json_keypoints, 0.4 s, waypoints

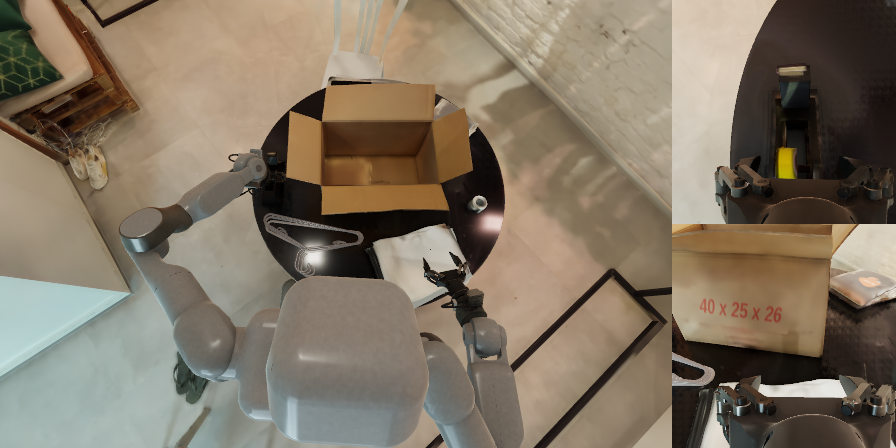R 297 -338 199, 79 21 -57, 26 -96 0, 89. L 608 264 67, 36 -1 -93, 0 -100 1, 89. Camera 63 -25 1251, 30 2 -95, 5 -100 0
{"right": {"points": [202.2, -363.6, 268.1, 282.8, -285.3, 199.1, 311.5, -390.9, 199.6]}, "left": {"points": [564.0, 265.5, 178.8, 607.5, 209.7, 67.6, 607.6, 319.1, 66.4]}}

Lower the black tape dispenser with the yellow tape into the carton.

{"left": {"points": [573.2, 268.5, 157.5, 616.2, 233.3, 45.7, 616.1, 302.3, 45.2]}}
